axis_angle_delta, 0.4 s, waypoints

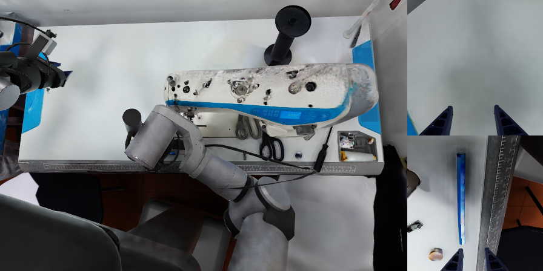R 214 79 65, -11 21 -97, -95 -32 3, 22. L 403 417 109, 54 4 -84, -28 -93 -22, 40. Camera 208 -150 843, 13 12 -98, 26 -96 -8

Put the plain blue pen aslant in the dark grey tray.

right position: 1.6 -0.8 -1.1; rotation: -0.79 -0.47 -0.40 8.6; gripper: 2.2
left position: 0.0 0.0 0.0; gripper: 4.0
